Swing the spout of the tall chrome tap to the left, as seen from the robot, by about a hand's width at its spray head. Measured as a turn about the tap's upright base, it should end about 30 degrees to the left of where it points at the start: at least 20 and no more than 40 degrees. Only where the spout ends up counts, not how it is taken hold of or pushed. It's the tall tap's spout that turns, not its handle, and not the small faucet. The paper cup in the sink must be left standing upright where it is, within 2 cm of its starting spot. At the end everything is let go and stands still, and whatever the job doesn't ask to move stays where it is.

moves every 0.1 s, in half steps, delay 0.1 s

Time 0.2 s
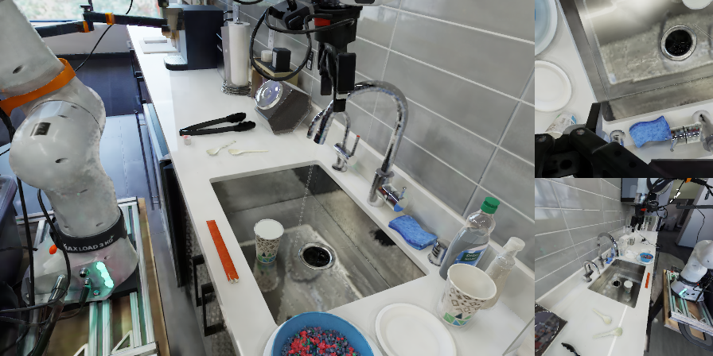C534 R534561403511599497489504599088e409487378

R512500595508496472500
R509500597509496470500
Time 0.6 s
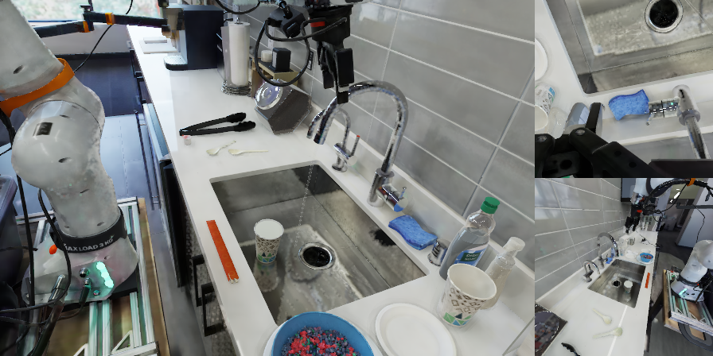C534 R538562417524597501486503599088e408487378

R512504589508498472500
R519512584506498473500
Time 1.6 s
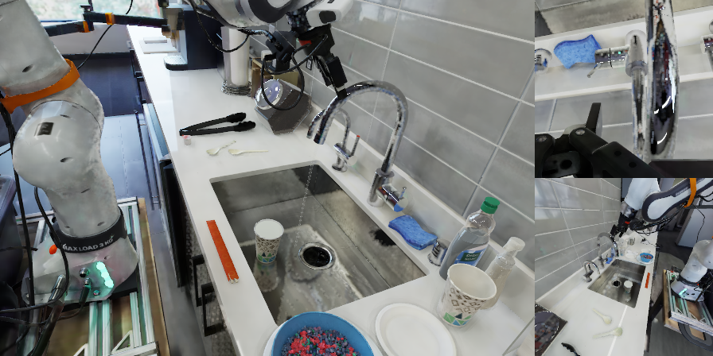C534 R546571446548587509482500598088e415487384

R526520508
R524516507
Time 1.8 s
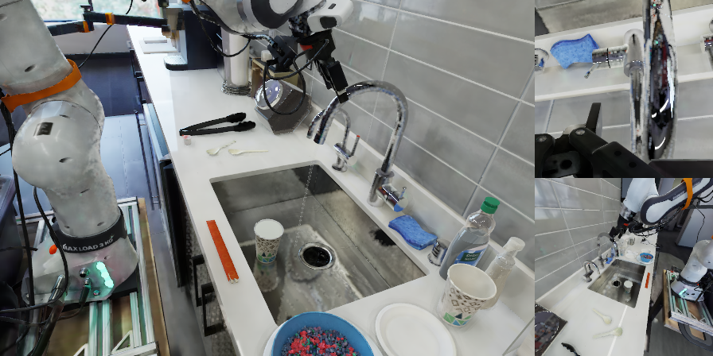C534 R547573447548587509482500598088e417487385

R523512508
R523510508
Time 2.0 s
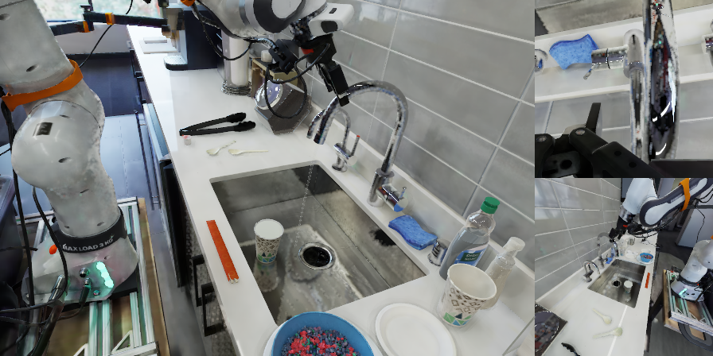C534 R548575447548587509483500598088e418487385

R523508508
R524508509
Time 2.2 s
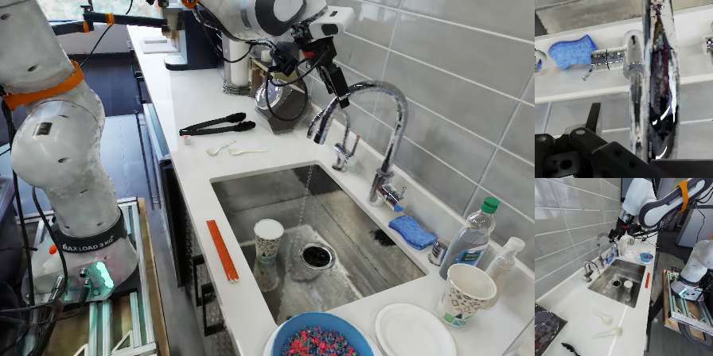C534 R548576448548587509483500598088e419487386

R523504508
R519500507
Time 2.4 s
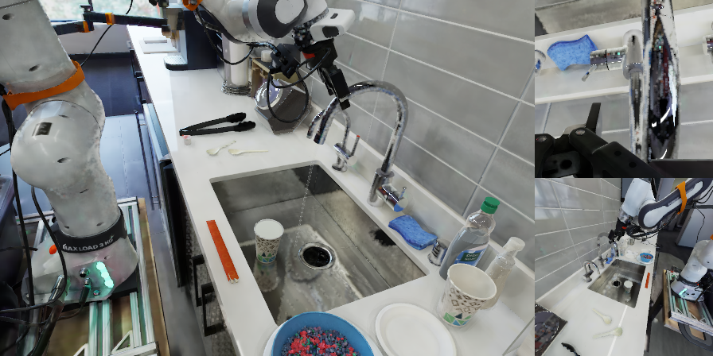C534 R549577448548587509483500598088e421487386

R517496505
R514494503
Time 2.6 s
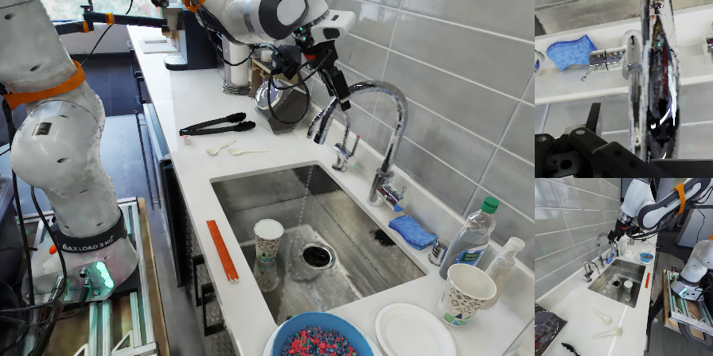C534 R549578448548587509483500598088e421487386

R514494503
R514494503
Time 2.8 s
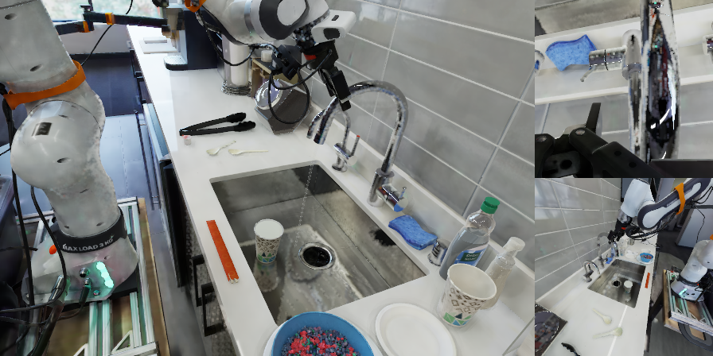C534 R550577448548587509483500598088e422487386

R511496503
R507498501
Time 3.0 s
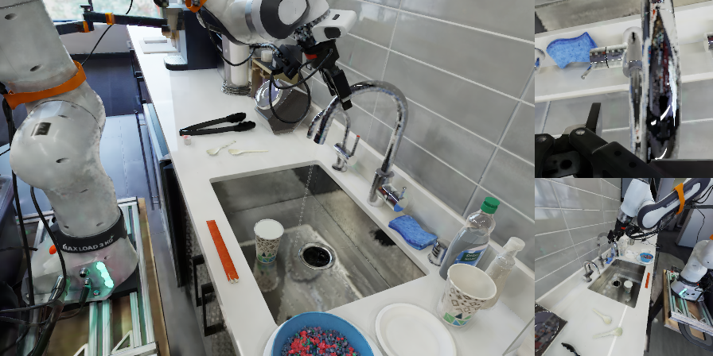C534 R550577449549587509483500599088e422487386

R504500501
hold
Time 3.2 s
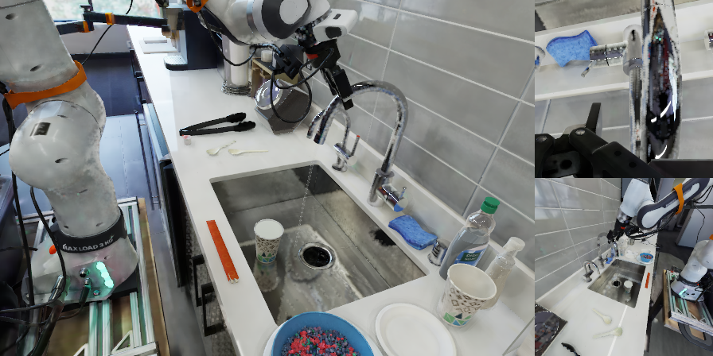C534 R551577449549587509483500599088e422487387

hold
hold
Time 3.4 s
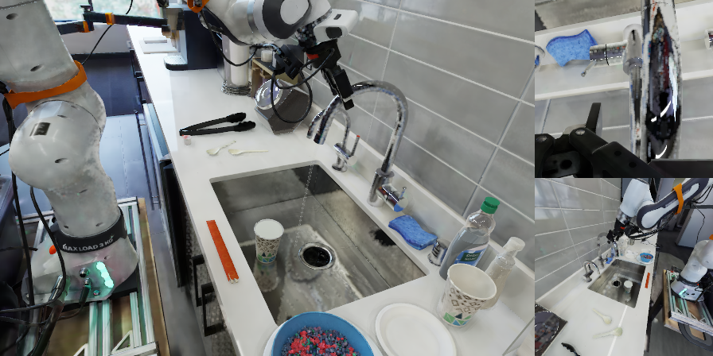C534 R551577449549587509483500599088e423487387

hold
R499498499500500500460
R499498499500500500460
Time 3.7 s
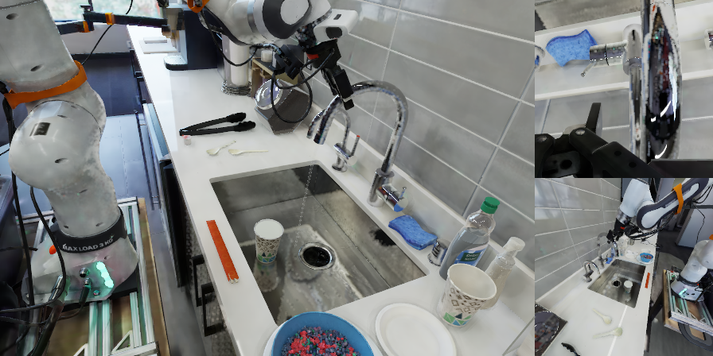C534 R551577449549587509483500599086e423487387

R499498499500500500460
R499500499500500500460
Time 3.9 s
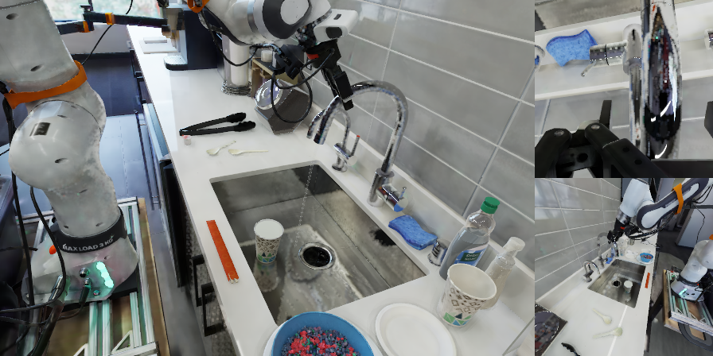C534 R551577449549587509483500599068e423487387

R499500499500500500460
R499500499500500500460
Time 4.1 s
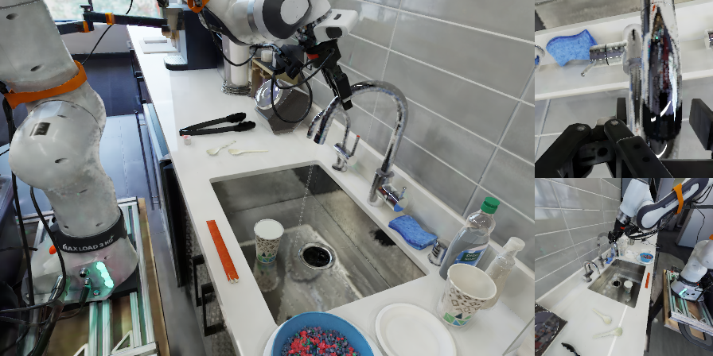C534 R551577449549587509483500599048e423487387

R499500499500500500460
R499500499500500500467
